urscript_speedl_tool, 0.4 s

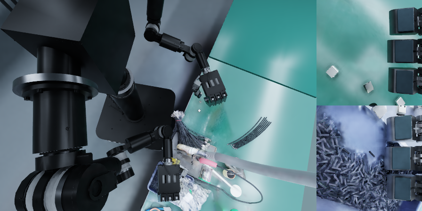R 79 911 -141, -4 100 4, 60 -1 80, 24, tips -112 -69 127, -96 -96 124, -73 -115 125, -51 -133 119. L 276 852 332, 3 99 12, 84 5 -55, 23, tips -112 69 128, -96 96 125, -73 116 125, -50 133 117. Base. Camera 920, 0 95 32, 100 0 0

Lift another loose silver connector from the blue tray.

speedl(in_tool([-0.003, -0.002, 0.003, 0.06, 0.01, -0.01]), a=5) # right
rq_move(221) # right
set_thumb([0.000, 0.000, 0.000]) # right
set_index([0.012, 0.016, -0.012]) # right
set_middle([0.012, 0.017, -0.010]) # right
set_ring([0.012, 0.018, -0.011]) # right
speedl(in_tool([0.000, 0.000, 0.000, 0.00, 0.00, 0.00]), a=5) # left
rq_move(205) # left
set_thumb([0.000, 0.000, 0.000]) # left
set_index([0.000, 0.000, 0.000]) # left
set_middle([0.000, 0.000, 0.000]) # left
set_ring([0.000, 0.000, 0.000]) # left
set_base([0.000, 0.000, 0.000])
